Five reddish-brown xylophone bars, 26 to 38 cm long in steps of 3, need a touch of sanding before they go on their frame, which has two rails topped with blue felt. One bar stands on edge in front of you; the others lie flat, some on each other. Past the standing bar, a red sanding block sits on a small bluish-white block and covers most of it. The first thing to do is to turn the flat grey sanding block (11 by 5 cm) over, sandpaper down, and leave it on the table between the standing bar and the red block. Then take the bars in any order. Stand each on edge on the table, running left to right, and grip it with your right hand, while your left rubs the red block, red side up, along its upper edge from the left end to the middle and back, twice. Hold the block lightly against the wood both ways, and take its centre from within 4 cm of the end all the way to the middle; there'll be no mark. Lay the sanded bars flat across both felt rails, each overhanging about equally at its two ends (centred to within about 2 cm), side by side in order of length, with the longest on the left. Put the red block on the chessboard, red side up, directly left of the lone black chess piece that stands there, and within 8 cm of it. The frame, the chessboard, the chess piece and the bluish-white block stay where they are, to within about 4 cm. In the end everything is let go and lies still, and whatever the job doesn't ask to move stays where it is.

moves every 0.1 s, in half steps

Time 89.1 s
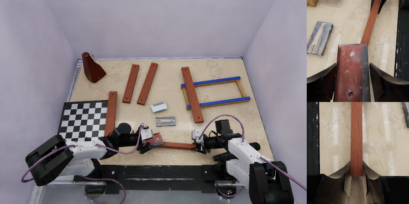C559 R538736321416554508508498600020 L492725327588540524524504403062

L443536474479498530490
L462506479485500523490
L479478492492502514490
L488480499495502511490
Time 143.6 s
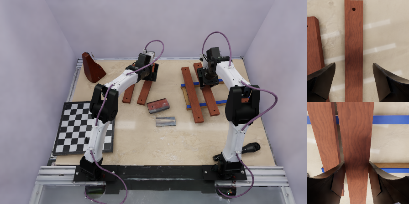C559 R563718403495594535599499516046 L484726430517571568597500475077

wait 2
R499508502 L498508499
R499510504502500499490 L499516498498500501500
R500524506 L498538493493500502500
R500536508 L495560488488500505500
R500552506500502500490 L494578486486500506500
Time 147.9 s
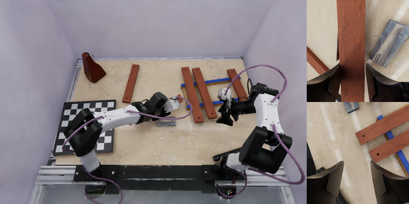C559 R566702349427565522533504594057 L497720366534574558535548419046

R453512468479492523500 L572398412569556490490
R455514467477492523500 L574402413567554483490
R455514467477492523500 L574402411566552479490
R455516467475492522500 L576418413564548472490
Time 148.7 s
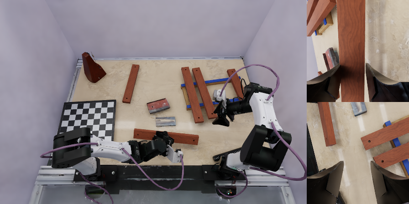C559 R562703348425565515525507597057 L509725330565556551489574433046

R457516467473492522500 L597474510521504475490
R458516465473492522500 L583462523517498476490
R458516465473494522500 L584438527516496471490
R460514466473494522500 L577418523515498467490
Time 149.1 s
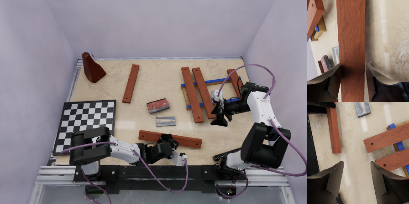C559 R560704347424564510521510597057 L514732330564558551485575435046

R460514466474494520500 L564418522513496468490
R462514467476496520500 L555422519512496470490
R465512468476498520500 L551424518512496470490
R469510469476500518500 L551424518512496472490
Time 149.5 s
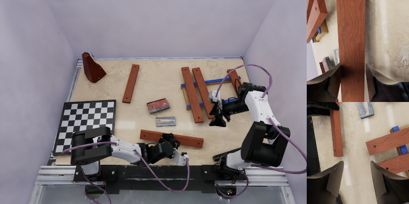C559 R558705346423564507519512598057 L515731331564556552486575435046

R473508470478500519500 L549426518512496472490
R473508472478500519500 L547430517512496472490
R473508472478500519500 L534444513510498478490
R473508472478500519500 L519466507506500485490
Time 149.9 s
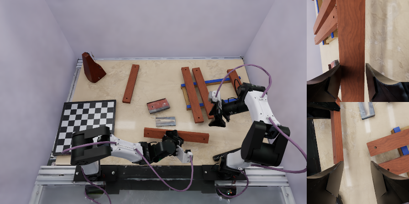C559 R557706346422562505518514597057 L521724333568548555494579439046

R476506473479500517500 L508482502504500493490
R483500479487500511500 L504490499
R491496489494500507500 L502494499
R495496495 L501496498
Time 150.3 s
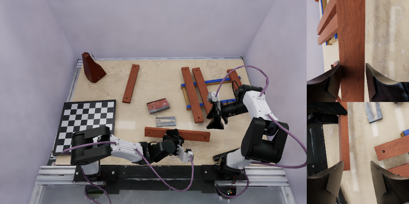C559 R554706343418558501517522596057 L522723333569546556496580440046

hold
hold
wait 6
R501508496496500499500
R498512491492500500500
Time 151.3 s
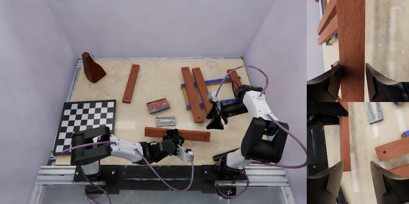C559 R554706343418557501517523596057 L522723333569546556496580440046

R491528479481498501500
R488542470470498502500
R482558460460496503500
R481566455454498502500 L501504498
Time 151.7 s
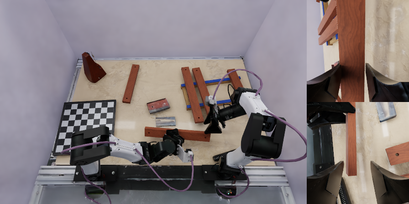C559 R552710338416555493514534593057 L522722333569545556497580440046

R483564458454496502500 L501504498
R484560460458498501500 L501504498
R489548472467498499500 L501504498
R493536479476500497500 L500504500
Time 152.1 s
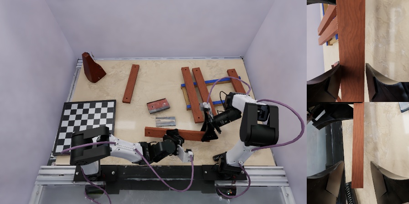C559 R548719330415548477509556583057 L522722333570545556496580440046

R500520494488500497460 L498504499
R502512499493502496460
R504508501495502496460
R504508501495502496479
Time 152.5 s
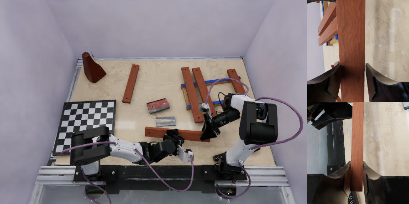C559 R548720329416548476510558581021 L522722333570545556496580440046

R504508501497500497479
R504508501497500497479
R504506501 L498502499500500500531
R504506501 L500502500500500500531
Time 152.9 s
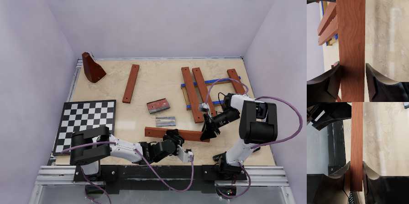C559 R548721329416549475510559580020 L522722333570545556497580440060

R504504501 L500502500500500500529
R498494499 L496508501
R496492499 L486508492498498508500
R496492499 L477506485497498512500
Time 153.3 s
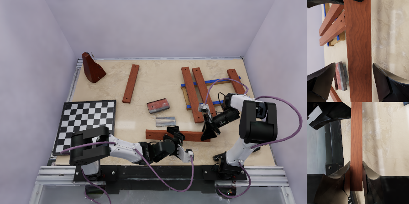C559 R549722329417550475510558581020 L522721333571544556497580440076

R496492499 L471488469491500510500
R496492499 L464474457486502506500
R498498506512500501490 L463462484470502496505
R498504514527500501490 L463462513456504488505
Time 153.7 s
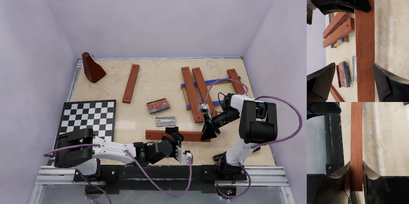C559 R549722329417550475511558581020 L521712328574542552499579438077

R501510519552498500490 L463482565440502484509
R502510523573496499490 L465494604431502479506
R503508526590494498490 L471514621429502472505
R506506533598492498490 L475530620428506468500
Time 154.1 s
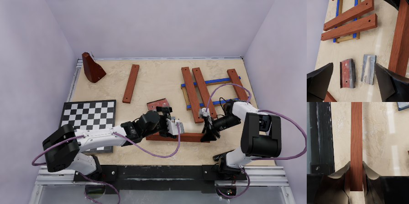C559 R549724329418556486510538592020 L515702348578540549517562423085

R505510535594494499490 L478558610428508468500
R506512537587496499490 L482580611428510468500
R503518536570496501490 L480590609430506468500
R501522535553498502490 L479588606434504469500
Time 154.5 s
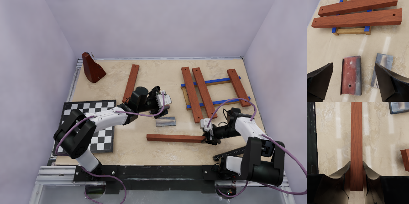C559 R550728328421561505508501600020 L507710374581540542532530410086

R498524531536498506490 L483582578448502477500
R495526526523500508490 L488578553458500486500
R496524515512502508490 L497568512469504493500
R496524507507500506490 L505556491474506497500
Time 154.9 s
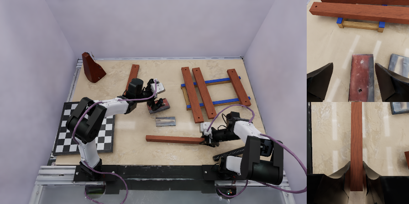C559 R549732328419558507508498600020 L503718386583540540537515408086

R498518506505500504490 L505544483480506499500
R501514504506500502490 L504538485482506499500
R504510507508500500490 L504536485484506500500
R504508509508500500490 L502538486483506502500
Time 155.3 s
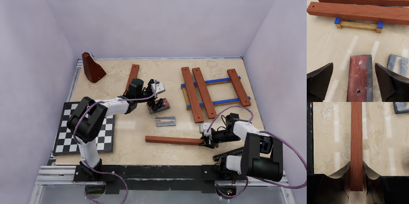C559 R548734327418557506508500600020 L504718385584539538536513408086

R504508509509500498490 L502538484483504502500
R503506511509500498490 L500540485483504502500
R505506512509500498490 L498538485485504502500
R505506512509500498490 L497528487489502503500
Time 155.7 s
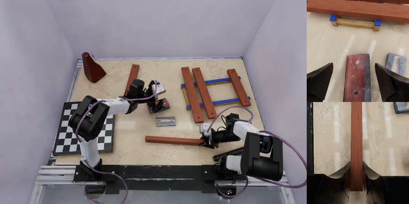C559 R548734326418556507508500600020 L505721384584541535534509407086

R505506512509500498490 L496514493493502502500
R505504512507500498490 L495506495
R506504510507500498490 L495506496
R504502509 L496504499
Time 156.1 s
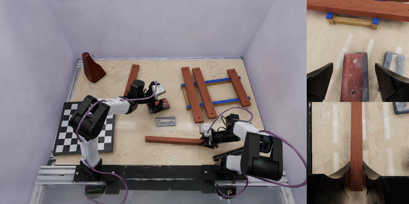C559 R548734327417556507508498600020 L505722383584542533534507406086

R504502509 L496502501
R504502507
R503500503
hold
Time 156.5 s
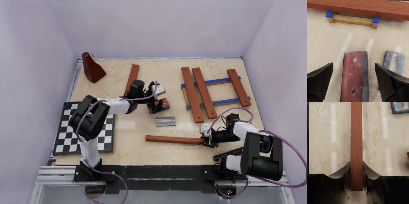C559 R548734328418556509508496600020 L504723383584543533534506406086

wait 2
R502502501 L500502500
L500508500499500502500
R502506501498500501490 L499524498495500503500
R500510500 L497540495493502504500
R500510500497500503490 L496554493490502508500
R499510502 L496560493488502507500
R499506502 L498546493492502506500
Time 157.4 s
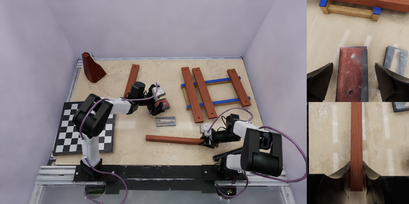C559 R549736328417556508508498600020 L503730382583547531534502406086

R499504502 L499532496495504503500
L501514498
L502506501
hold
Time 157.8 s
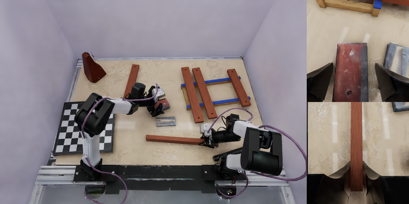C559 R549736328417555508508498600020 L503733382582549529534500406086

hold
hold
hold
hold
hold
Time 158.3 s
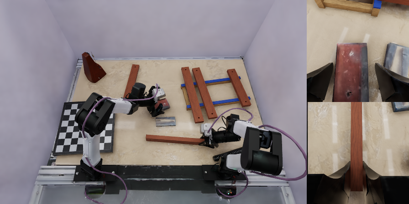C559 R549736328417555508509498600020 L503733382583549529532501405086

L500498500500500500496
hold
L500498500500500500460
L500498500500500500460
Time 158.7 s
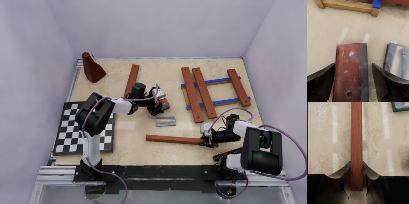C559 R549736328417555508509498600020 L503733382583549529532501405067

L500498500500500500460
L501500498500500500460
L500498500500500500460
L500498500500500500460
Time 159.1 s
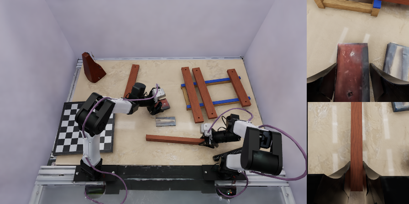C559 R549736328417555508509498600020 L503733382583549529532501405062

L502484501502500499490
L503468503507498496490
L500440494510498494490
L498412483515498492490
L484404439512498495490
L470414398505496497490
L455446355495494503490
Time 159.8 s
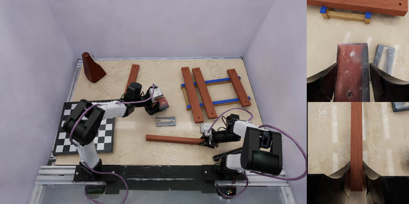C559 R549736328417555508509498600020 L501720374584544531532505405062

L451472333486494506490
L450490335486494506490
L451494347488492505490
L459512370493492502490
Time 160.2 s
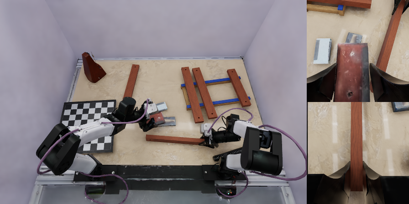C559 R549736328417555508509498600020 L495715348584546528530503405062

L464530389496492501490
L471546417495494503490
L475550441495494505490
L487528473499492502490
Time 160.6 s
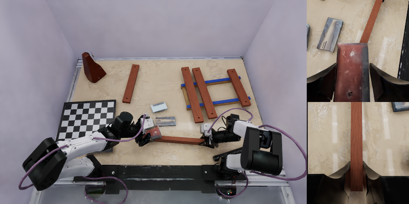C559 R549736328417555508509498600020 L490721333583550524528499404062

L493508494505492497490
L499496504505492495490
L500494506506494493490
L499494504505494495490
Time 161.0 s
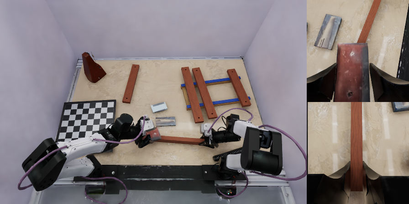C559 R549736328417555508509498600020 L490722333582551525529500404062

L499494504505494495490
L499496504504494495490
L501496502
hold
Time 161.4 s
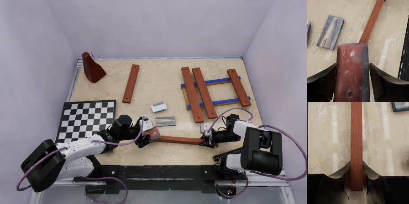C559 R549736328417555508509498600020 L490722333583549528532501405062

hold
hold
hold
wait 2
L503508505502502499490
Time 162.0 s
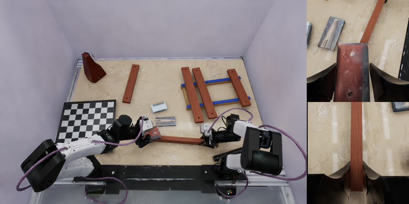C559 R549736328417555508509498600020 L490721334583548529532501405062

L508514510508502494490
L504534507505500497490
L499552504500500500490
L510534503499502502490
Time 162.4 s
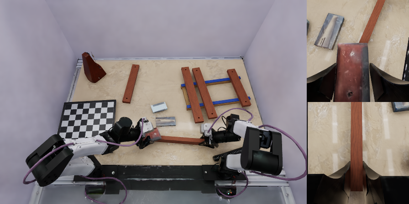C559 R549736328417555508509498600020 L490726334584546529532502405062

L520514501499504504490
L537512494496508507490
L555510490494512507490
L571510491494514507490
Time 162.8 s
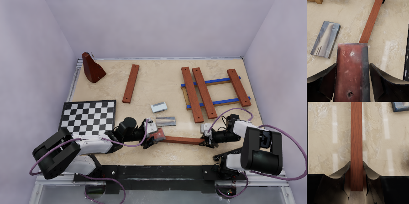C559 R549736328417555508509498600020 L497726333586545525527503404062

L575512490494514507490
L575512490496514507490
L575512492496512505490
L574514495496510505490
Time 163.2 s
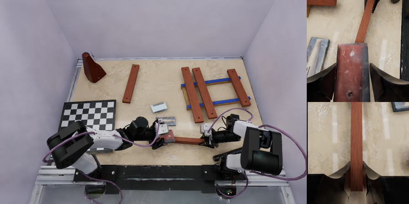C559 R549736328417555508509498600020 L509726331587545518519502402062

L575514498496510505490
L577516498496510507490
L575518498495510509490
L574518495495508509490
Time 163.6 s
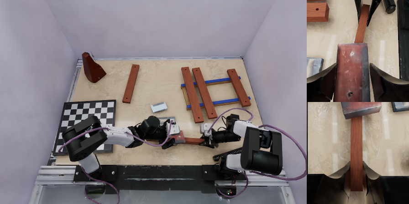C559 R549736328417555508509498600020 L522726330589545512513503401062

L572520495495508509490
L563518497495508509490
L554516500496506507490
L517520505496502507490
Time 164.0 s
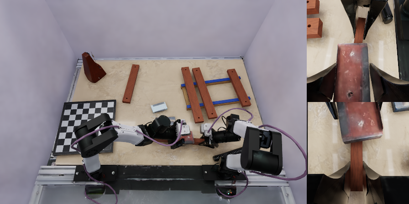C559 R549736328417555508509498600020 L532726330589544509508503400062

L486522506498498506490
L448526507496494507490
L419530507496490507490
L394536508495488511490
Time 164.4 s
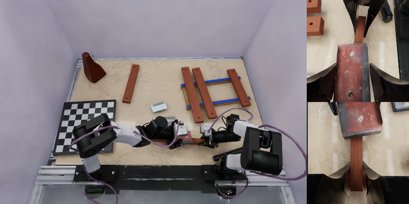C559 R549736328417555508509498600020 L527726330590542511510503401062

L385536510494486513490
L385540510492484514490
L384542507491484516490
L382542505491484516490
